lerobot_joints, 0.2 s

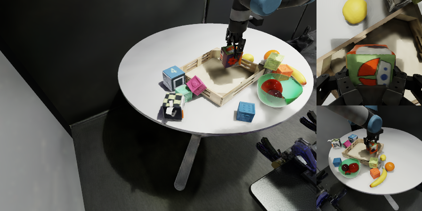R joints -197 -52 89 -127 -90 91, 681 -67 102, -1 0 -100, -95 31 1, 66. Camera 134 537 561, 65 -24 -72, -43 -90 -10
{"j1.pos": -196.9, "j2.pos": -51.8, "j3.pos": 89.4, "j4.pos": -127.2, "j5.pos": -89.9, "j6.pos": 91.4, "grip.pos": 77}

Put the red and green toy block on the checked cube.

{"j1.pos": -195.0, "j2.pos": -56.7, "j3.pos": 88.8, "j4.pos": -121.9, "j5.pos": -90.2, "j6.pos": 86.1, "grip.pos": 30}
